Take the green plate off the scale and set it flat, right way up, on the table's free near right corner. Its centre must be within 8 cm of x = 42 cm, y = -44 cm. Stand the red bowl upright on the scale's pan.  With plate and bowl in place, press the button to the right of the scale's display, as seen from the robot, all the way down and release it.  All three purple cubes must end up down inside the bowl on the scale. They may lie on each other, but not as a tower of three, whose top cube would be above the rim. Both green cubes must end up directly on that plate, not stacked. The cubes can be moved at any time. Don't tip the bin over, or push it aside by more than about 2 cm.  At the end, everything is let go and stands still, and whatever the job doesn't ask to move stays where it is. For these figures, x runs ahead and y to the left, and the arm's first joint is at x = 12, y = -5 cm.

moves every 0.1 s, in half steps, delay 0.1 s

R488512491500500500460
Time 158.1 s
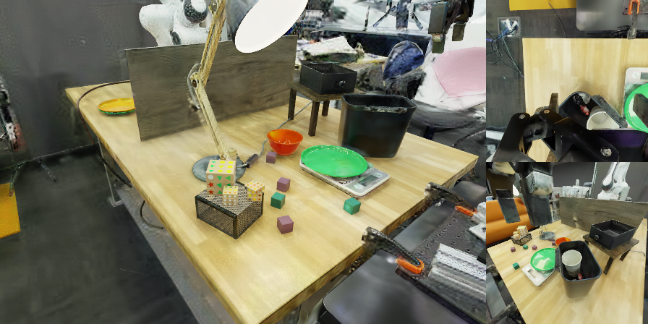C530 R621527426523597502422520440088e636429313

R475526481500500500460
R456542469498502500463
R440554462498504502473
R431558456497506505483
R426560455497506505492
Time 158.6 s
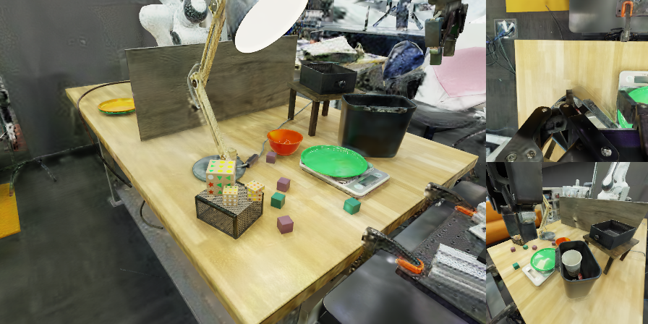C530 R615533421524597500423519439048e636428314

R426560455495508505500
R426560455495508505500
R426560455495508505500
R427560457495508505500
R429562457495510505500
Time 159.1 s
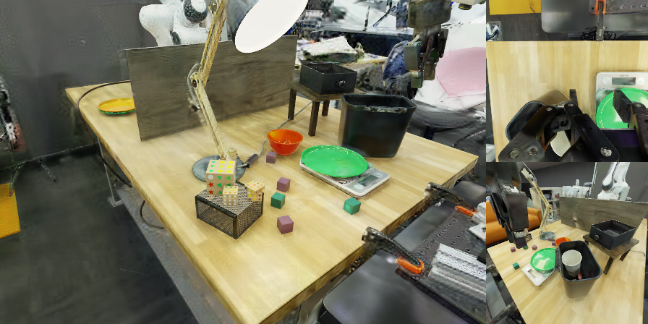C530 R603544412522598495421515441048e634427317

R429562457493510504500
R428562455493510504500
R428564455493510504500
R427564457493510504500
R429564457493510504500
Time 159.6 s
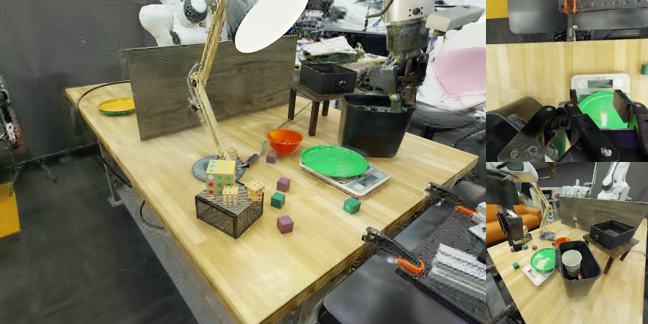C530 R591555403519598490418510443048e630426324

R429564457493510504500
R430566454493510504500
R430566454493510504500
R430568454493510504500
R432568454493508504500
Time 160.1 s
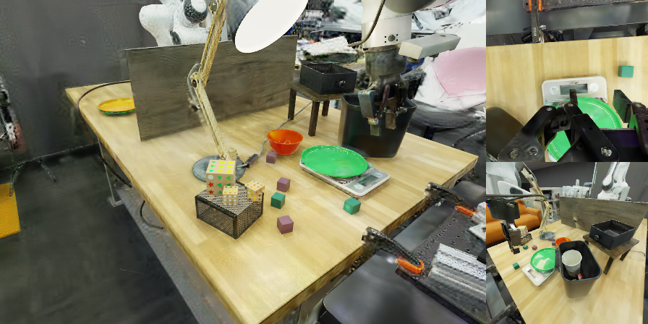C530 R579567395516597484416505446048e623425333

R432570454493508504500
R436572455494508501500
R439572457494510501500
R454554469496508501500
R462552476496508501500
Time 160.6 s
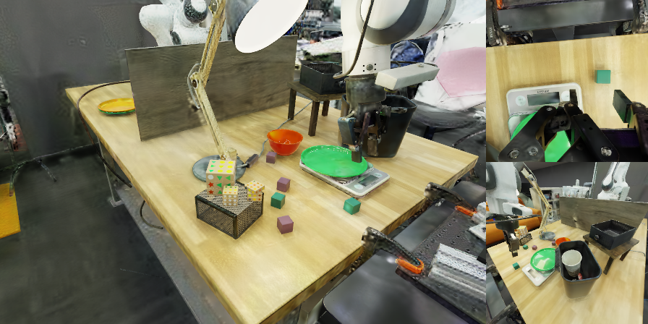C530 R569579386515597480415502448048e614426342

R467548483497508503500
R468546485497506503500
R472540486498506500500
R477536489
R480530492
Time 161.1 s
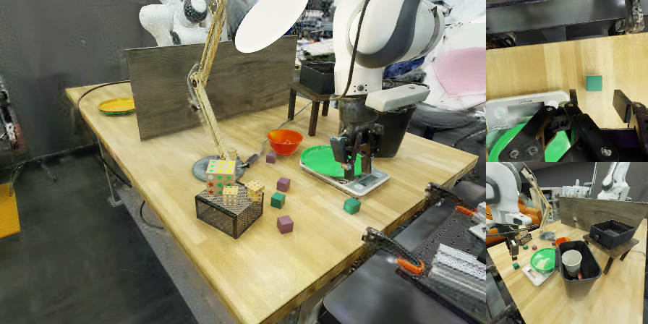C530 R566587383514597478414501449048e607428348

R482524494
R483522496
R485520497
R485520497
R487522497
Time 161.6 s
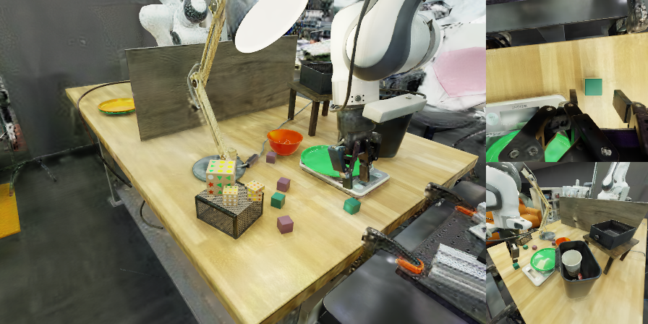C530 R566591382514597478414501449048e603430351

R487518497
R485512497
R485508497
R484504500
R484502500
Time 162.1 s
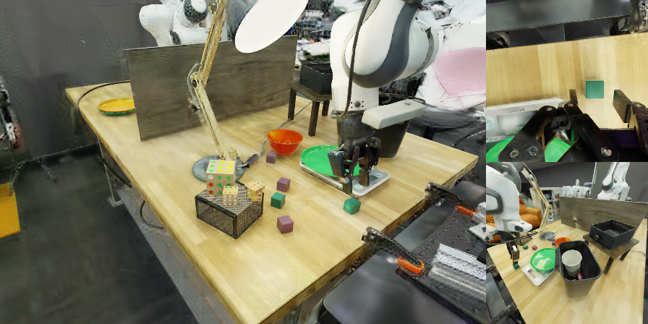C530 R566593381514596478414501450048e601431352

R484500500
R487502499
R492502500
hold
hold
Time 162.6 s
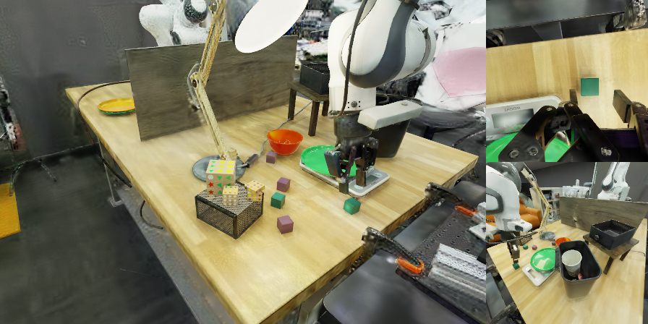C530 R564593381513597478413501451048e601431353

hold
hold
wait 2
R503516497498498502500
R505530495498496502500
R508540492498492500500
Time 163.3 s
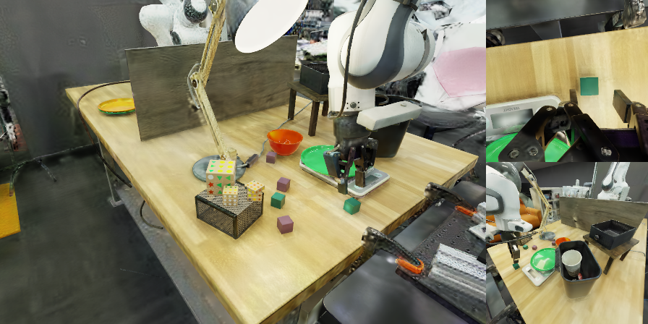C530 R564594381513597478412500452048e600432354

R510542490498490500500
R510538491498490500500
R509530494498492500500
R507524496498492502500
R503522497498492502500
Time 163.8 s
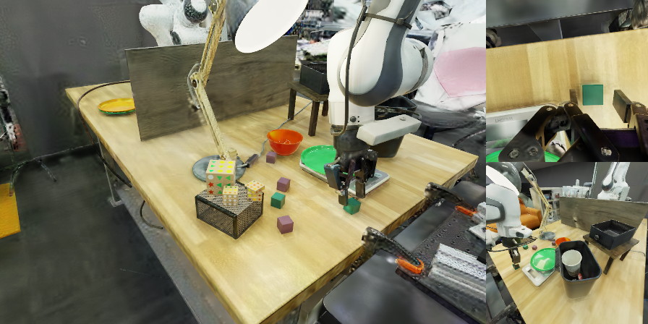C530 R565600380514597478413501451048e595435358

R503520497498492502500
R503520497498494502500
R504514499498494502500
R502510500498494502500
R502504502498494502500
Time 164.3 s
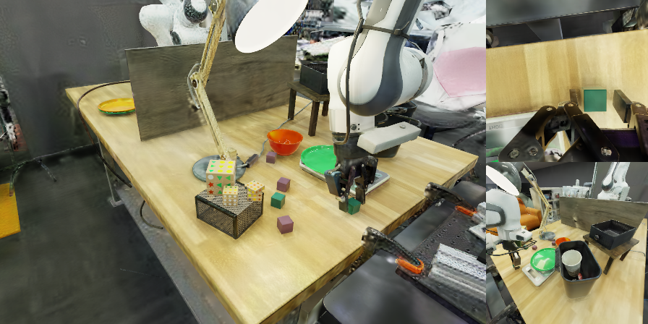C530 R566604379514597478413501450048e593436360

R500502502498494502500
R500500502498494502500
R500500502498494502500
hold
R502500502498496500460
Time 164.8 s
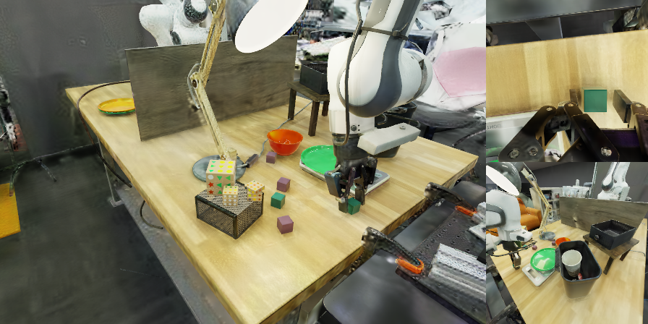C530 R566604379513597478414500449048e593437360

R502500502500498500460
R502500502500500500460
R502500502500500500464
R502500502500500500474
R502500502500500500474
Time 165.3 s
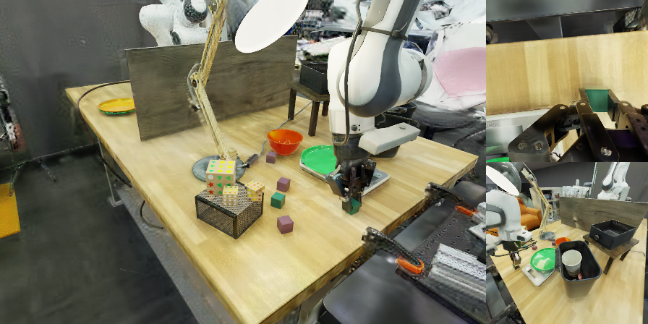C530 R566604379513597478415500448026e593436360

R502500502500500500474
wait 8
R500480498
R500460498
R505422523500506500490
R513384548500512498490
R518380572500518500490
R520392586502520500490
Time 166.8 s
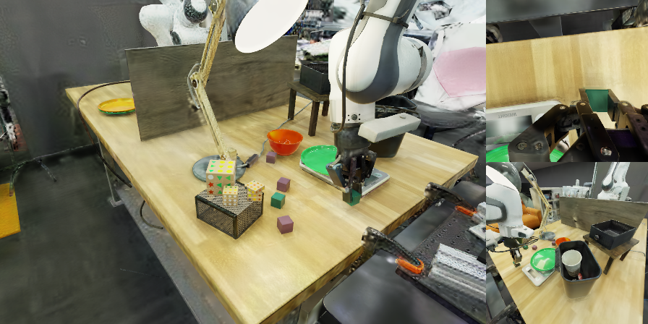C530 R566595385512597477412499452026e598433357

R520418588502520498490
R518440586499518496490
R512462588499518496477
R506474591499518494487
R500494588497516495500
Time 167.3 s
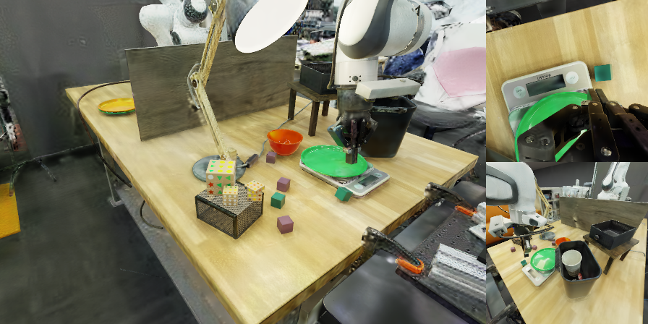C530 R568584402507597477407498464000e606430354

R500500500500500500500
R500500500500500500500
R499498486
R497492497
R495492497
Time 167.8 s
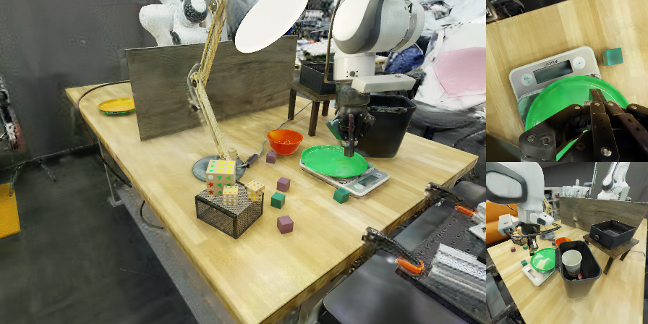C530 R569585406506597476406498466000e606431356

R495492497
R499472494502488502500
R500452492502476500500
R507446484502462500500
R515444474502452498500
R521452465502446498500
R527462457501442496500
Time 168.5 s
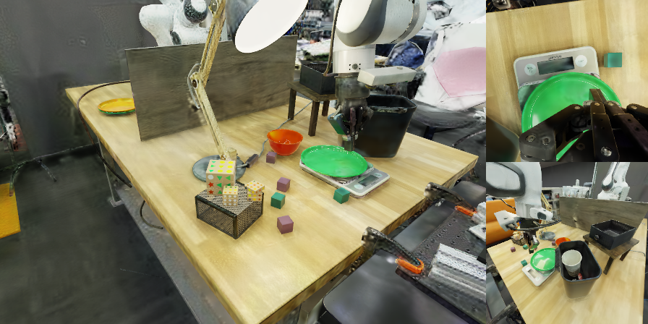C530 R569579406510597479416497446000e608429352

R531472454501442496540
R531478456501440496540
R531482458501440496540
R530484460501440496536
R526486461503442497527
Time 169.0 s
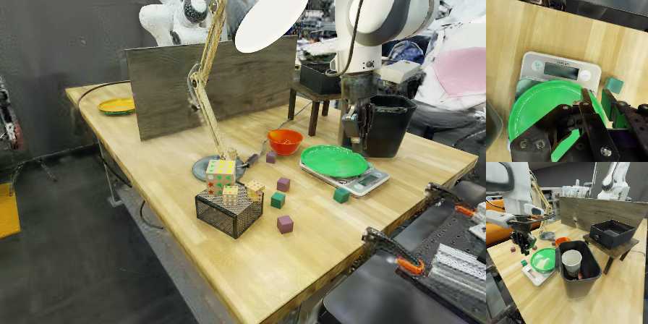C530 R573578399518597484441498420030e612427347

R522488462503442497518
R518490463504442499509
R514494464506440499500
R511498467506440501500
R507500466506440501500
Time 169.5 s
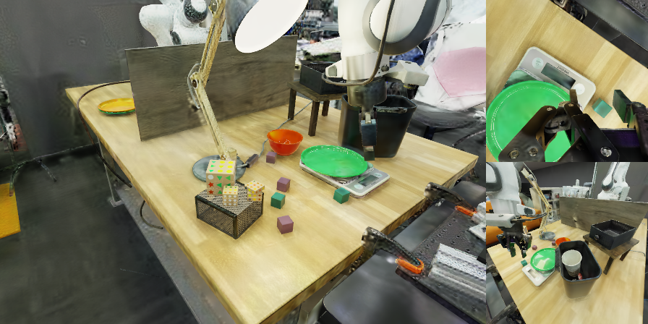C530 R576578394524597492473498404048e614426342

R503504467504440501500
R499506469504440501500
R495508470504440501500
R494510473504440501500
R489510472504440501500
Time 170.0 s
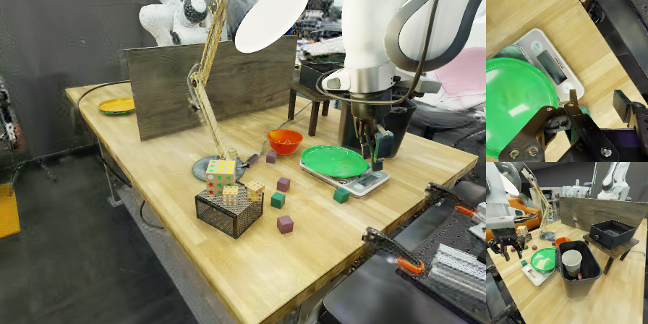C530 R576582388525597501510499401048e614426340

R486512473504442501500
R476514477504442499500
R469516480504442499500
R449516491502456500500
R438516500502474500500
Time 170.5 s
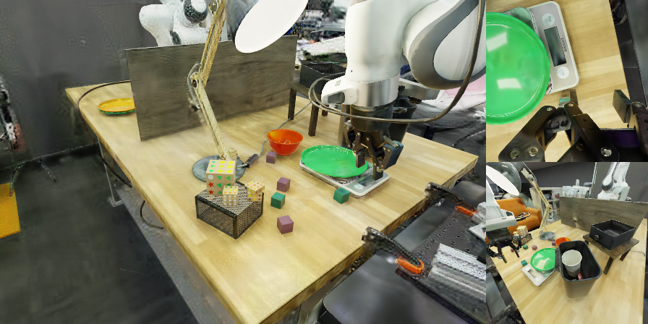C530 R572584385523597512543501410048e612426341

R438514508500486500500
R440518516502492500500
R449522518
R457524518
R464524514
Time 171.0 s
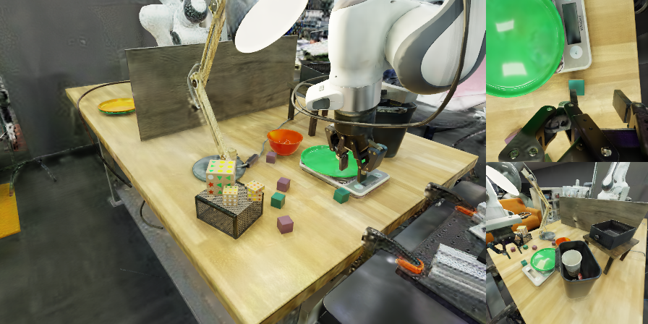C530 R563586386522597513550500413048e607428345

R469520509
R479520507
R485520506
R491520504
R493522506
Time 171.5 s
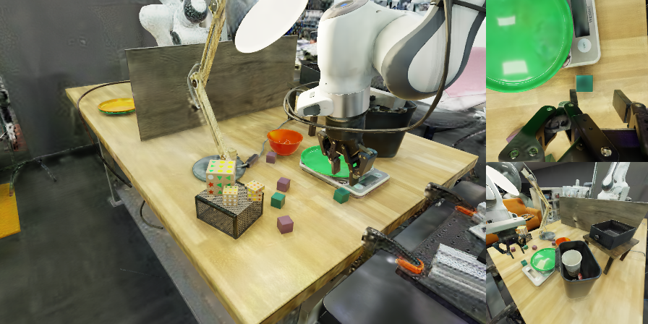C530 R561590387522597512550499414048e602430349

R494518508
R494512510
R492508508
R492504508
R492502508
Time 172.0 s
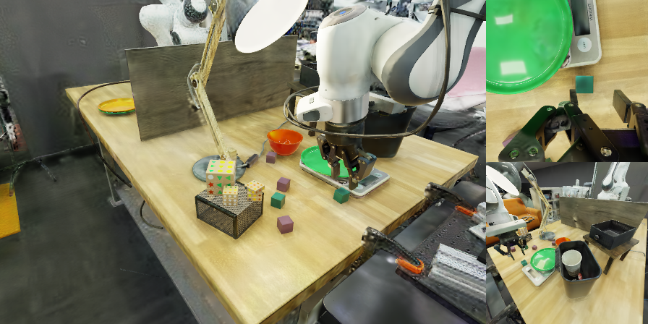C530 R561592387523597512550499414048e601431351

R492502508
R493502506
R495502503
hold
hold
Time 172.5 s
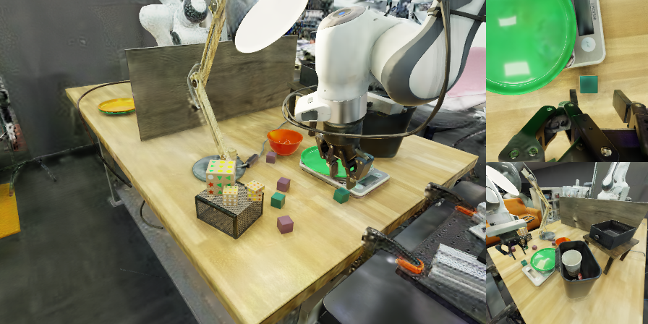C530 R560592388522597514549501413048e600431352

hold
hold
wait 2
R507516503
R510532506498498500500
R512542506498496500500
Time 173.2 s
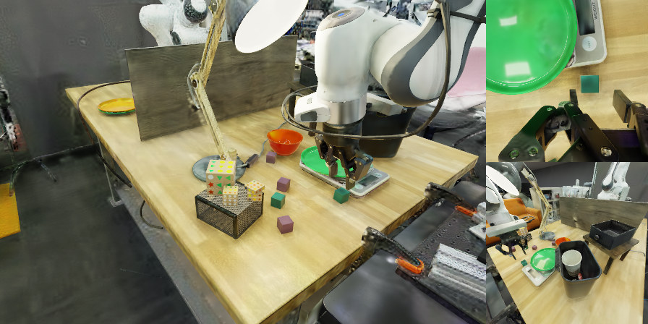C530 R561593388522597514549502413048e599432353

R512546506
R507540505
R501528504
R499522504
R498520502
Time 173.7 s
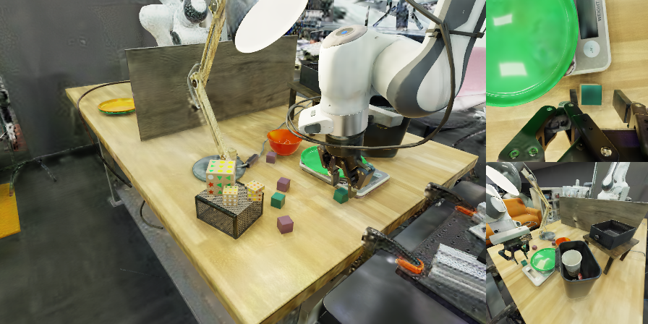C530 R563599389522597514551501414048e595435358

R498520502
R500520502
R500520502
R498516502
R498510502
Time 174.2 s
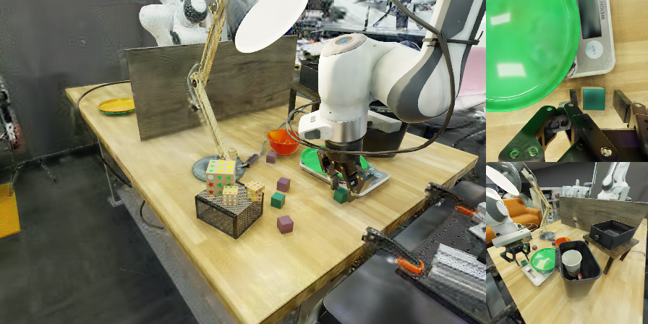C530 R564603390522597514551501414048e593437361

R496506501
R496502501
hold
hold
hold
R500500500500500500460
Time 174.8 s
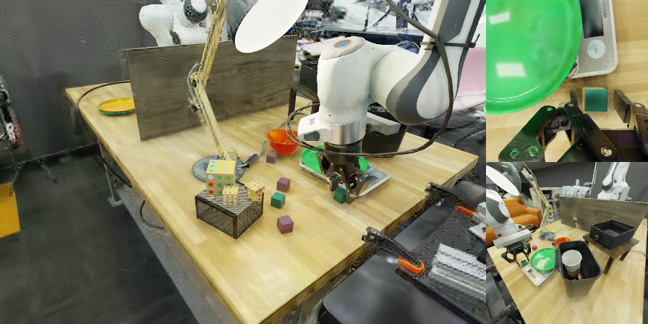C530 R563603390522597514551501414048e592437362

R500500500500500500460
R500500500500500500460
R500500500500500500465
R500500500500500500474
R500500500500500500474
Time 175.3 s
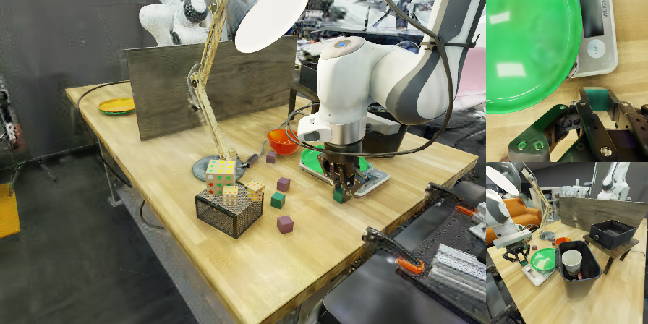C530 R563603390522597514551501414026e592437361

R500500500500500500474
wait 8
R500480500
R500460500
R522418507500504500490
R546380514500508498490
R578380525500510498490
R599394529502512498490
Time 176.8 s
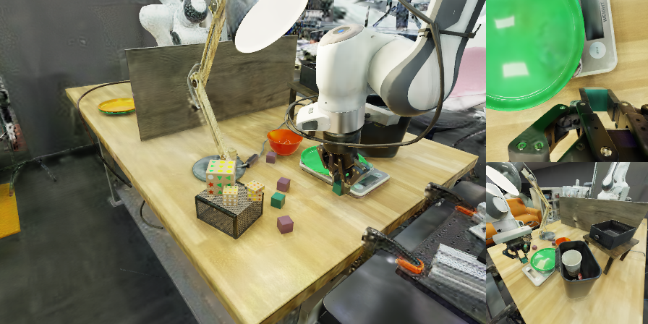C530 R564594393522597512546501411026e598433357

R603422536500514498490
R597444546497516497490
R571462560495516497490
R549472571495516497490
R515482576495514497490
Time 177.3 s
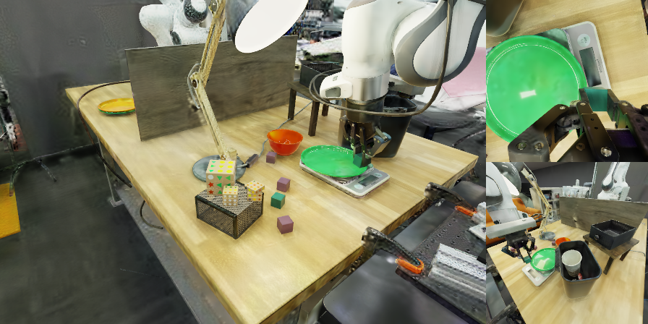C530 R577585405522597512536503407026e609428350

R489492578495514497490
R458506561493512495490
R443520540493510495490
R447524520491508496490
R454532504491506496490
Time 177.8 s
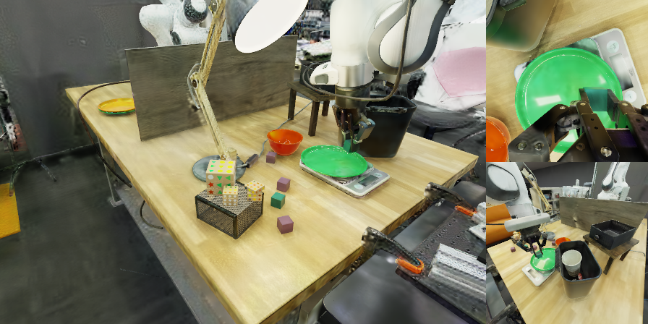C530 R571584417522597511529504404026e606430355

R463534498493506495490
R470532496493504495490
R476528495495504495490
R481524496495504497490
R487522495495504497490
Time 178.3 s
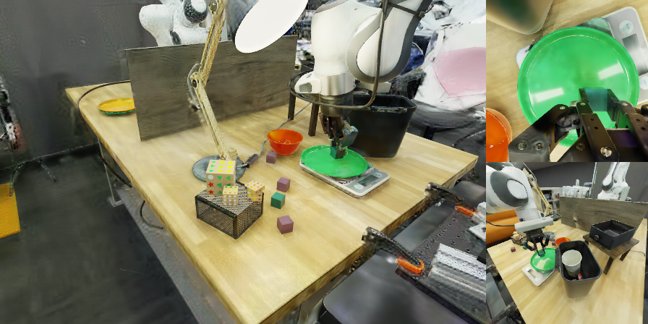C530 R565589418524597509528502404026e600434361

R493520495
R495520495
R497520495
R495516495
R495510495
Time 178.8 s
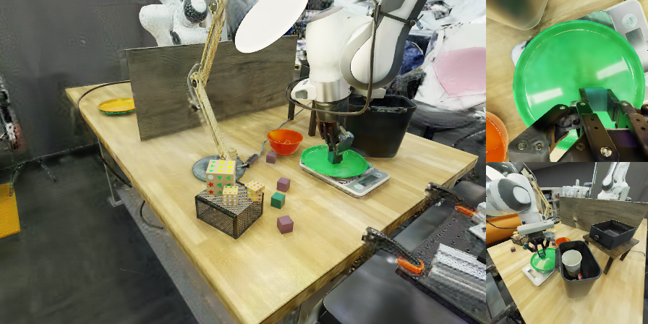C530 R565593417525597508527501404026e598436364

R495506497
R497502497
hold
hold
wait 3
R500500498500500500516
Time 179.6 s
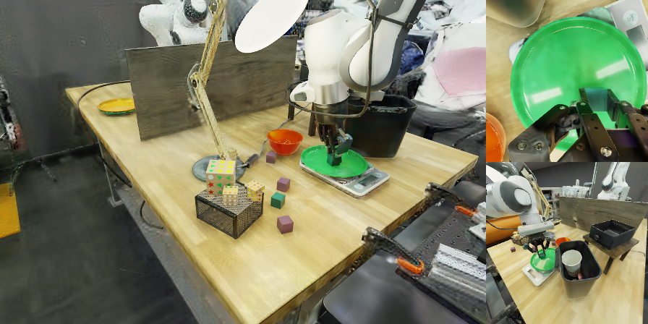C530 R564594417525597508527501404026e597437365

R500500500500500500516
R500500500500500500516
R502500500500500500510
hold
hold
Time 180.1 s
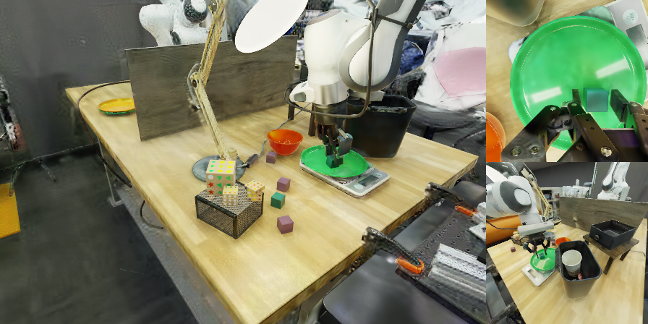C530 R564594417525597508527501404042e597436364

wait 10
R500480500
R500460500
R509438486498494502500
R518418469499488504500
R534428441498480509506
R547442418496476509506
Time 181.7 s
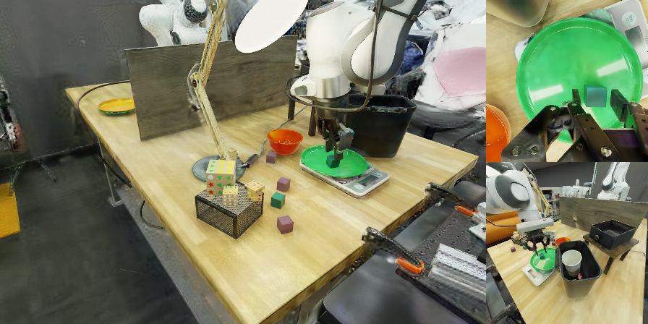C530 R564588416523597509530502405043e601434360

R536466399497474513505
R519486393495472515500
R489500398498468517500
R468506407498466517500
R451510419500466516500
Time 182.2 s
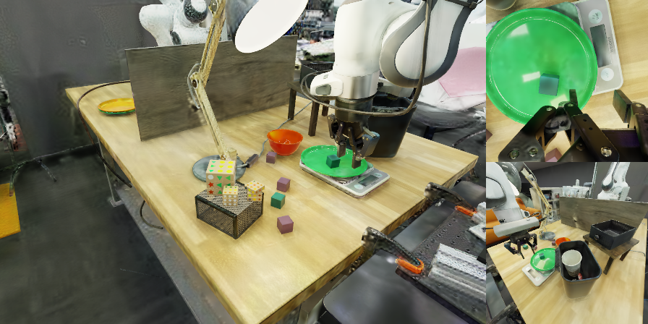C530 R566587398513599510544503410048e607429351

R440514427499464515500
R432514436499466515500
R427518439499468515500
R420520445499470515500
R414520448499472513500
